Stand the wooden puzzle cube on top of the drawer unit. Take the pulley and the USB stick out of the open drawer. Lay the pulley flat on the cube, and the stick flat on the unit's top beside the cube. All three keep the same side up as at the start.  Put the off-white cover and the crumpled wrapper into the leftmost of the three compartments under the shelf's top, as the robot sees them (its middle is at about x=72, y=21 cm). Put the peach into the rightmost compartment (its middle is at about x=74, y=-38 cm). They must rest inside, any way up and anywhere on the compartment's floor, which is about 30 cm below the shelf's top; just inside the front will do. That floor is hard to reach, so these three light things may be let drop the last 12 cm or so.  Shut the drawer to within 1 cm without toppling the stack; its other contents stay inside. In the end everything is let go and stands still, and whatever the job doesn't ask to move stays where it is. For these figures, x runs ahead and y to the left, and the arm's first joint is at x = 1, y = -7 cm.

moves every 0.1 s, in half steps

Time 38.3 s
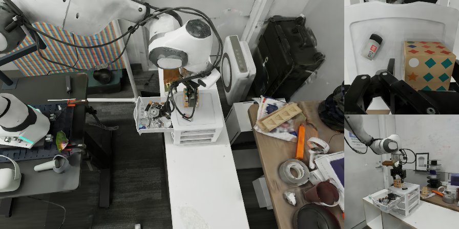C563 R514689367500600500492500600079e399585362

R496494499
hold
hold
hold
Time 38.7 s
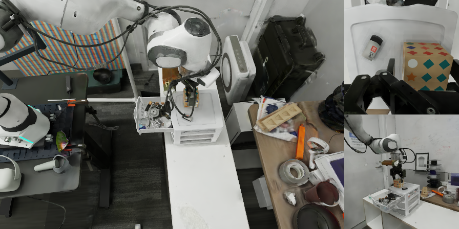C563 R513688367500600500491500600079e399585362

hold
hold
hold
hold
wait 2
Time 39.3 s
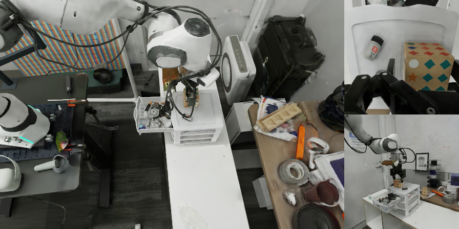C563 R513688367500600499492501600079e398585362

hold
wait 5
R501476501
R501448501
R466428498
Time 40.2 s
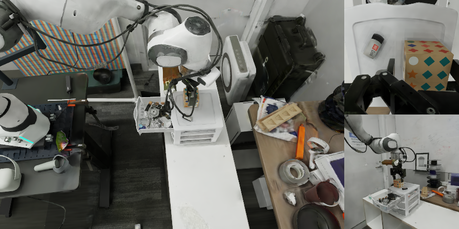C563 R514686367501600499492501600079e397584362

R428416494
R378448487503508503460
R341486482503516503460
R327542479504522501460
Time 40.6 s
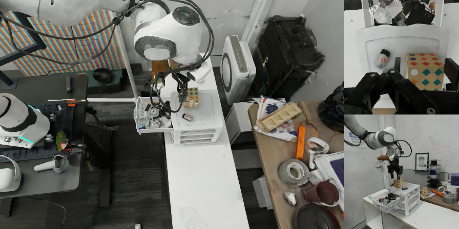C563 R502680364500600497497503600060e389576360

R333584479504524499469
R350606482504524499479
R368614486504522499489
R404596493503516497500
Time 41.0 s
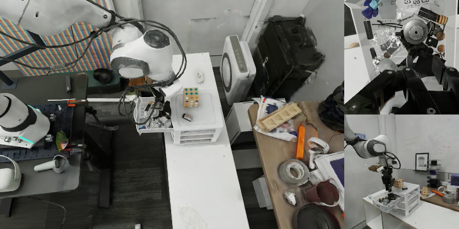C563 R483696361498600498510502600033e381571357

R433576497504510496500
R462540502504506496500
R480514506506502497500
R493500510506502497500
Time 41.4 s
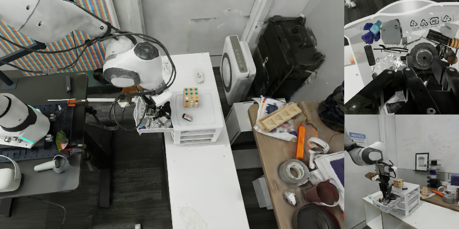C563 R477704359498600497512503599033e381571358

R497494511506502497500
R497494511507502496500
R497494511506502497500
R494494511506502497500
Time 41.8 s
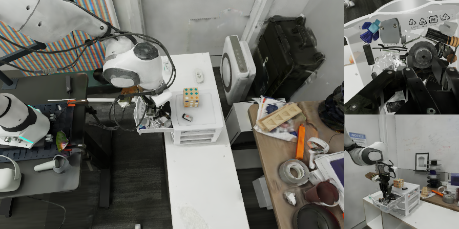C563 R478704360499600498513502599033e381571357

R493494510
R493494507
R494496506
R497498503
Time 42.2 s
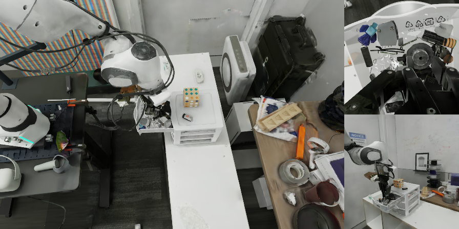C563 R477704361500600499514501599033e380570357

hold
hold
hold
hold
hold
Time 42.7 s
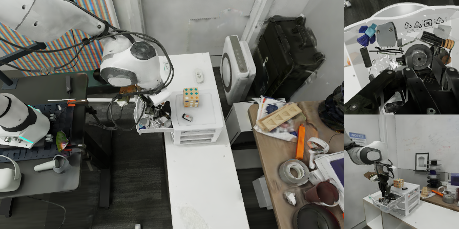C563 R476703361500600500513500599033e380570357

hold
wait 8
R504514499
R507526498
R506536500
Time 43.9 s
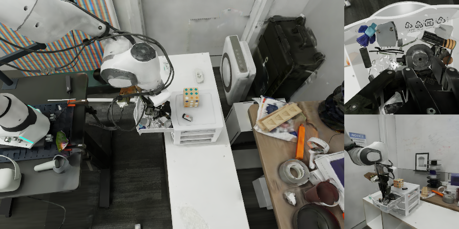C563 R477705361500600500513500599033e380570357

R504540499
R504530499
R504518499
R503506500500498500466
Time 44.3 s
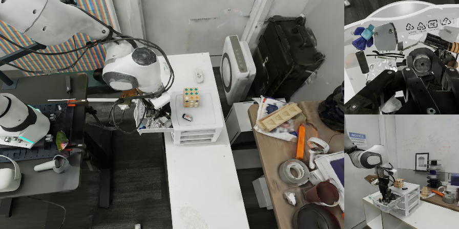C563 R477709361500600500513500599031e383572358

R499506499499498501466
R499506499499500501470
R497508497499500501476
R497508497499500501476
R497508497499500501476
R497508497
R497508497
R497508497
R497508497
R499488499
R500468500
R507432501
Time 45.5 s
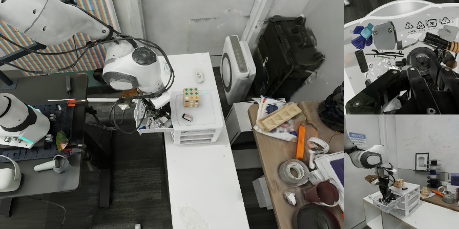C563 R477708361501600500513500599024e382572358

R514398503
R541358507
R561332509
R582324510
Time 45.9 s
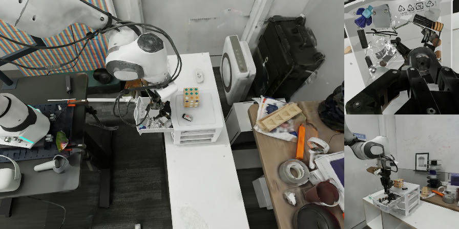C563 R484693363501600502511498599024e380570357

R595328512
R618360514493504502490
R637390514493504502490
R643446514492504503490
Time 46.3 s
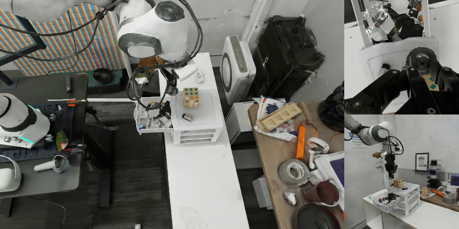C563 R497674366502600502511497599024e381571357

R643492517493504504490
R606530514496504504490
R574548510496502504490
R541538507
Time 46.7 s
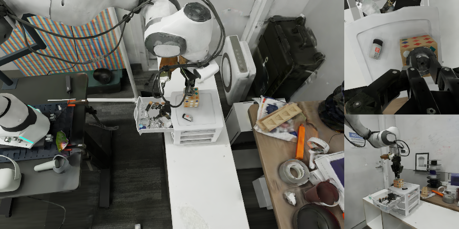C563 R513678368500600500512500599024e395582362

R523518503
R500500500
hold
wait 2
R500500500500500500518
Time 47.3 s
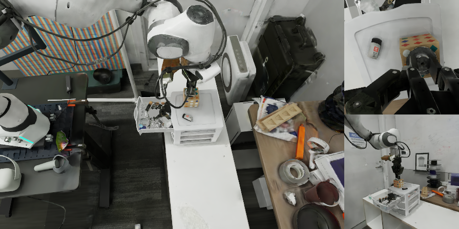C563 R514680368500600499512501599024e397583363

R500500500500500500518
R500500500500500500518
R500500500500500500510
hold
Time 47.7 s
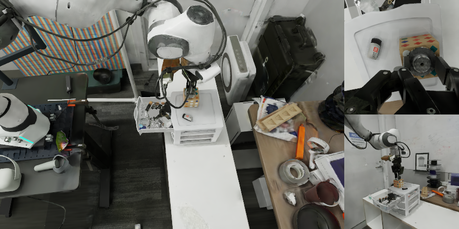C563 R514680368500600499512501599042e397583363

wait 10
R490470499
R482444499
R429444492500500500486
R375450487500498503486
R322474477499496510489
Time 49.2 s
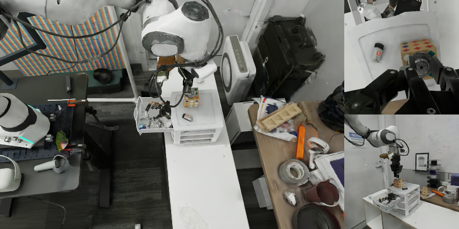C563 R508676367499600501512499599028e392579361

R293496471499492513500
R282516466499490516500
R282528463499486516500
R287540460499482521500
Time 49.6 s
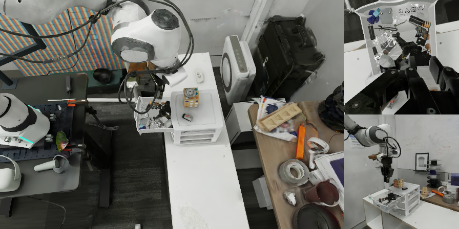C563 R480679363489599501508500600027e377568355

R294548456500480523500
R316562457500480523500
R333574457500480523500
R378588468499484516500
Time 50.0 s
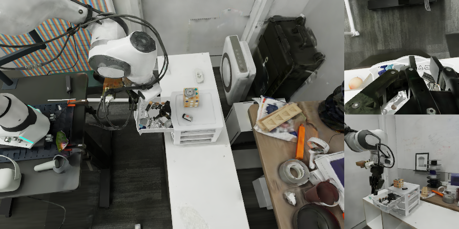C563 R455690357475597501500499600027e369565350

R416600477497488509500
R469588486497492497500
R506572491497494492500
R547544498498496479500
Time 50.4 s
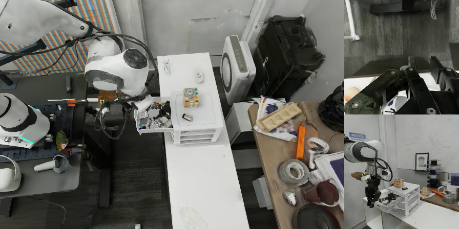C563 R448702355474596499496500600027e371565351

R572522503501498470500
R593506507501498462500
R601498509502498458500
R608496510502500452500
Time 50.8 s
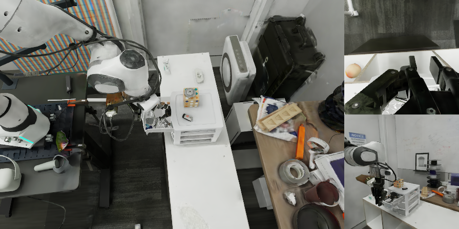C563 R463705355493600499496501600027e374567353

R609498511504500450500
R608500513502498452500
R605500513502498455500
R585500513501498465500
